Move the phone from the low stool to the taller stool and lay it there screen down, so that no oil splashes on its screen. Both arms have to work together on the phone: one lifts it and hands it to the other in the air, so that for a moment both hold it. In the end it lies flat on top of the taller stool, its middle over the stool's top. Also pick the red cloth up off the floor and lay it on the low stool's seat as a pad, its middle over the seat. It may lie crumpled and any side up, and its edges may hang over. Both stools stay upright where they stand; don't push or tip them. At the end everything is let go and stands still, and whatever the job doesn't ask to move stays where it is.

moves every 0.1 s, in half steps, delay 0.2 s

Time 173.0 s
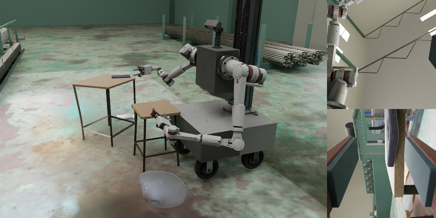C520 R428647901431501428501600501039e500648873 L491662679475488596425440472078e597671588

L511620402432502550500e527474458
L510616384430506550500e530470457
L512610367428512548500e530468457
L514602353428516546500e530466457
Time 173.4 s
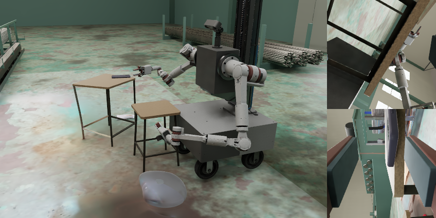C520 R428647901431501428501600501039e500648873 L493688660472525593455411510078e603665580

L516590340427522544500e530464457
L519576330427526538500e529464460
L518560324426528534500e527462462
L520544320427532530500e527462464
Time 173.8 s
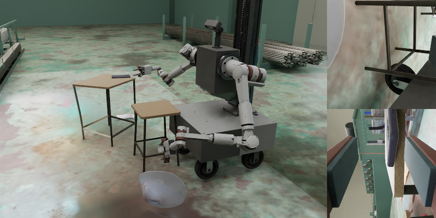C520 R428647901431501428501600501039e500648873 L496709628469561572492422562078e609658571

L524528319431534524500e526462466
L522512323434532517500e524462470
L523498329437532513500e522464473
L525486341441532508500e521466475
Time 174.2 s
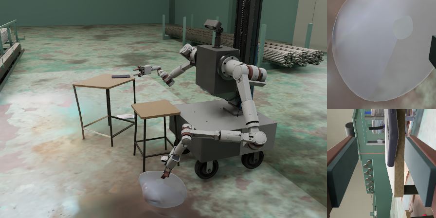C520 R428647901431501428501600501039e500648873 L500718590467586540524467591078e615651564

L522476354446530505500e519466477
L521470370452528503500e515470480
L518468384458524500500e514474484
L517468405464520499500e510478486
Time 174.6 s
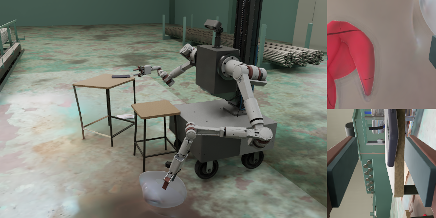C520 R428647901431501428501600501039e500648873 L505715557467594509547508588078e619644559

L514470425471516498500e509482489
L509478450479512497500e505486491
L504488471488506498500e501492496
L501494490e502496498
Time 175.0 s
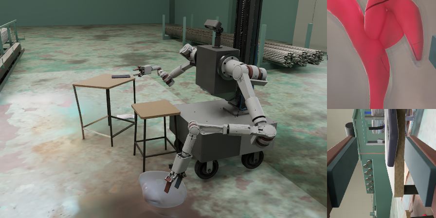C520 R428647901431501428501600501039e500648873 L509709538468594490559528576078e621640556

hold
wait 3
L503512492e502502502
L510544468500496498500e499510506
L522584440499492492500e491520511
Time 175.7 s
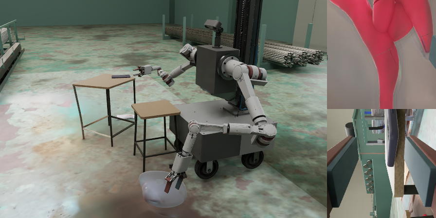C520 R428647901431501428501600501039e500648873 L509708535468594487560531574078e621639556

L538616424496492488500e488526516
L554634420496492486500e488530518
L568636422494492485500e487530520
L574624433494494485500e489528520
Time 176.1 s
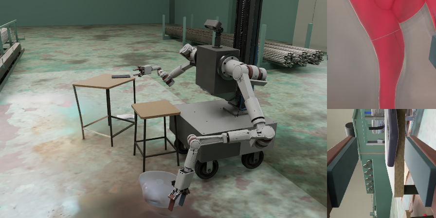C520 R428647901431501428501600501039e500648873 L515726521475595483558529576078e620642558

L568600452496496486500e490522516
L545560474499498490500e493514511
L517522492e497506505
L502504500
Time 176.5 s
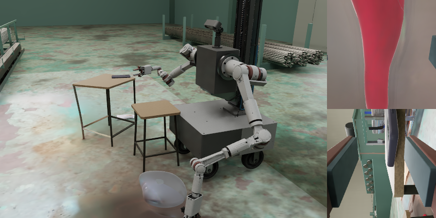C520 R428647901431501428501600501039e500648873 L529749508485597478558526577078e618648561

hold
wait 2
L503512494
L502522488
L502524486
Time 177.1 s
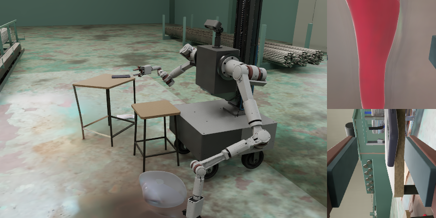C520 R428647901431501428501600501039e500648873 L530752508486597479558525577078e617648562

L502524486
L502524486
L502524488
L501520490
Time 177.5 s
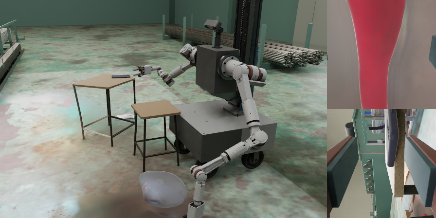C520 R428647901431501428501600501039e500648873 L531757504486597478559525577078e614650563

L499522492
L497526492
L495526495
L495526495
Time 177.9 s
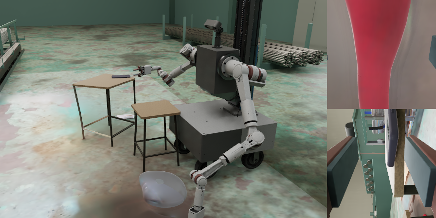C520 R428647901431501428501600501039e500648873 L531762502486597478559525577078e611651564

L493526495
L495522497
L495522497
L495526497
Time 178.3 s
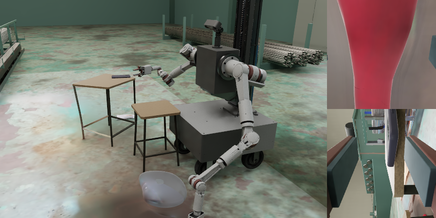C520 R428647901431501428501600501039e500648873 L530767501487597478559525577078e605652566

L493526495
L493526495
L493526495
L495520497
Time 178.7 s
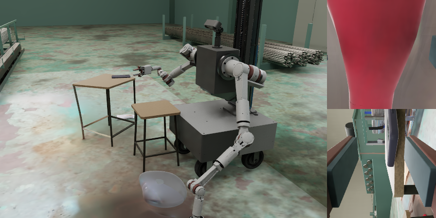C520 R428647901431501428501600501039e500648873 L530773500487597478559525577078e599653568

L496514499
L495514497
L496510499500500500460
L496502503500500500460
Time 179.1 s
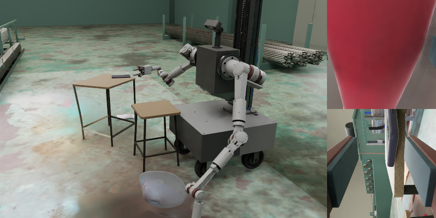C520 R428647901431501428501600501039e500648873 L529777499487597479559525577078e593653570

L500500500500500500460e508504499
L500500500500500502460
L500500500500500500460
L502500500500500500460
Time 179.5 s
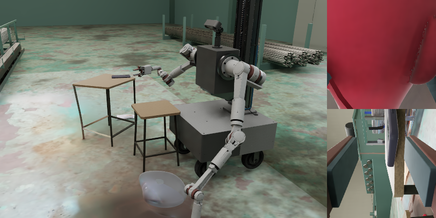C520 R428647901431501428501600501039e500648873 L528778499486597479559525577055e591653571

L500488500
L502476502
L502472500
L504472499
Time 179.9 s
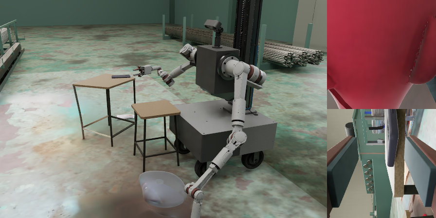C520 R428647901431501428501600501039e500648873 L528776500486597479559525577055e593653570

L502472500
L502472500
L502470500
L502478500
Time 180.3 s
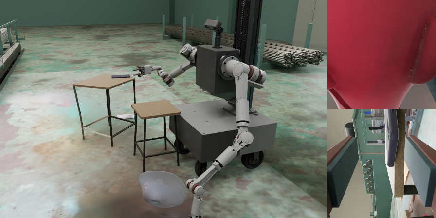C520 R428647901431501428501600501039e500648873 L528770500486597479559525577055e600653568

L502490498
hold
hold
hold
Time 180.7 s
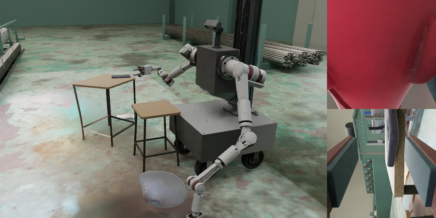C520 R428647901431501428501600501039e500648873 L528767500486597479559525576055e603652566

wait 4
L492482497e503494495
L475432493505498503490e509476479
L456368490507498507490e519452461
L449314493509500509490e527432450
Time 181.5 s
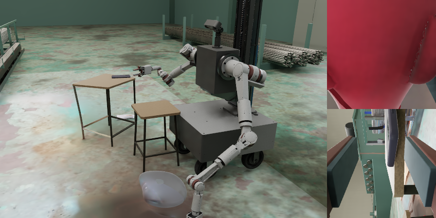C520 R428647901431501428501600501039e500648873 L528764500486597480559524577055e604650565

L454284506511506509490e531420445
L468278518509510507490e533416449
L486296530506512503490e532422457
L501338534504514501490e528436470
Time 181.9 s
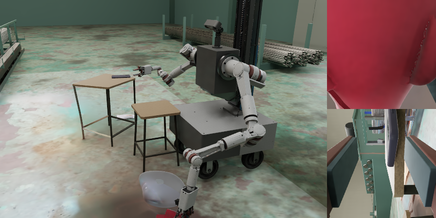C520 R428647901431501428501600501039e500648873 L519725502481598489559521578055e609637556

L503400522500510500490e520460481
L501462506e507482493
L500494500
hold
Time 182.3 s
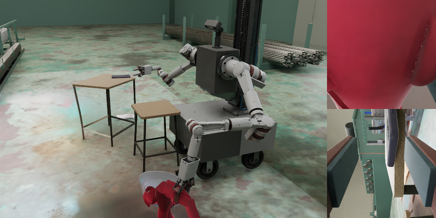C520 R428647901431501428501600501039e500648873 L518697508480598493565519574055e614626550

hold
hold
hold
L471488522503500506490e488506504
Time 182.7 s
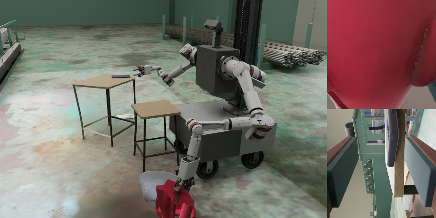C520 R428647901431501428501600501039e500648873 L519697508481598493565518574055e614625550

L394454581511502521490e457520512
L305400656521506537490e410530524
L250330724529510549490e368528538
L344380647518508530490e411514526
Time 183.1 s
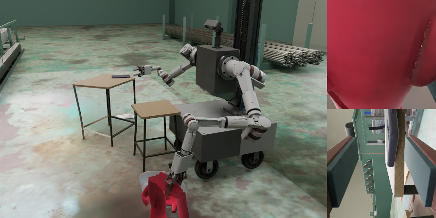C520 R428647901431501428501600501039e500648873 L504690520471596498563521575055e608627551

L350338672519512534490e398502534
L394380628513506524490e427500526
L380312684517514534490e397486540
L423366632515510522490e423488531
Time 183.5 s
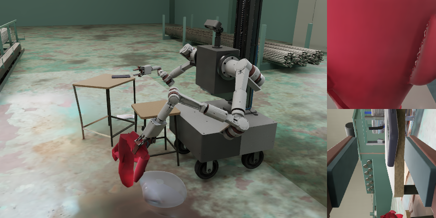C520 R428647901431501428501600501039e500648873 L467660556448584515562525575055e586630558

L422308678517518532490e401472546
L431256730521520535490e377456563
L461330655511516525490e417464544
L489378611508512517490e442470534
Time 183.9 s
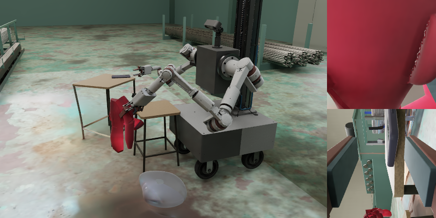C520 R428647901431501428501600501039e500648873 L449623592434569530563528572055e568627566

L495396598508510513490e452474531
L497438555503508510490e472482518
L499488510
hold
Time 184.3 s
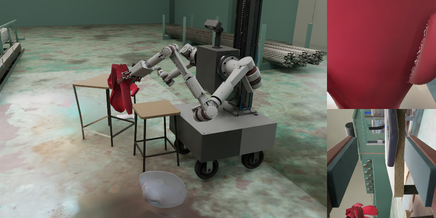C520 R428647901431501428501600501039e500648873 L446597617429557541566532568054e554621574

hold
hold
hold
L497502521502502498490e493500507
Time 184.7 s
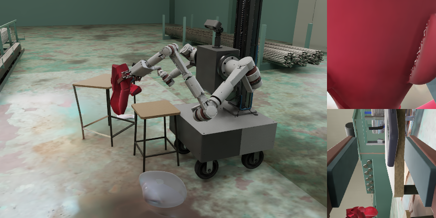C520 R428647901431501428501600501039e500648873 L446596617429557541566532568054e554620575

L489510578505508493490e472500530
L483516656511514490490e446502560
L489518728514522486490e425500589
L508514778514528482490e415492615
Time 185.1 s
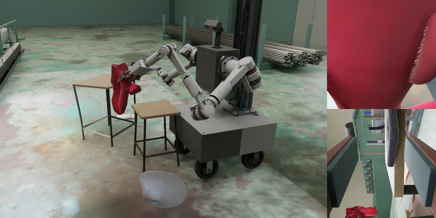C520 R428647901431501428501600501039e500648873 L444598628432558545569527567054e549620580

L534508806511532480490e414484635
L563502814509532481490e421478648
L590496803506530483490e434472650
L608492772502530486490e449466642
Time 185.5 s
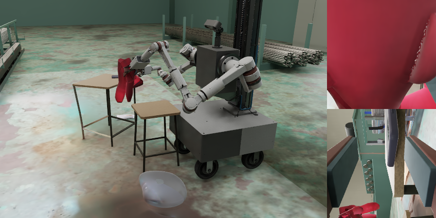C520 R428647901431501428501600501039e500648873 L448601687452561563583510554054e533618603

L610492725499526490490e465466626
L594494667497518494490e479472598
L560496597497512496490e490482560
L525498537e497492523
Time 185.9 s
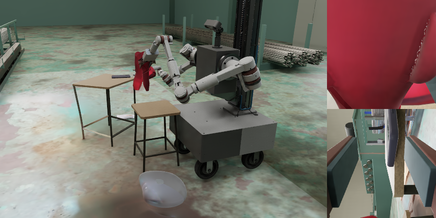C520 R428647901431501428501600501039e500648873 L469600739471564571593501538054e523613629

L505498507
hold
hold
hold
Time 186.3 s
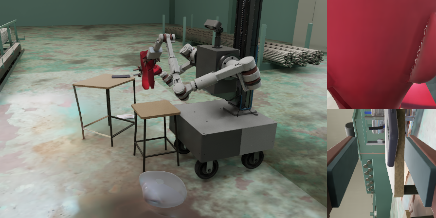C520 R428647901431501428501600501039e500648873 L474600747474565571594500534054e522610636

hold
hold
hold
hold
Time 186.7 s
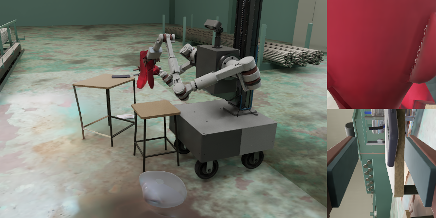C520 R428647901431501428501600501039e500648873 L474600747474565571594500534054e522610636

hold
hold
hold
hold
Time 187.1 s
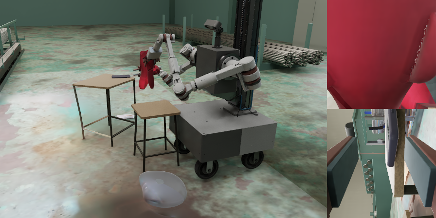C520 R428647901431501428501600501039e500648873 L474600747474565571594500534054e522610636

hold
hold
L502512498
L502524498
L504530497
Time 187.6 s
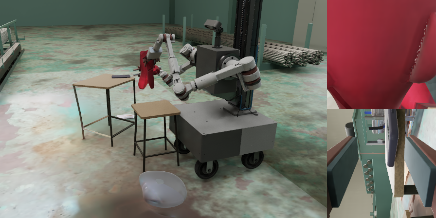C520 R428647901431501428501600501039e500648873 L474600747474565571594500534054e522611636

L504530497e503506477
L504530497e503502475
L501528496498498498490
L503526495
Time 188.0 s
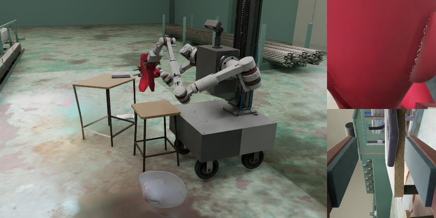C520 R428647901431501428501600501039e500648873 L475605747474565571594500534054e523614633

L504528497
L504530497498500500490
L504530497
L504528497
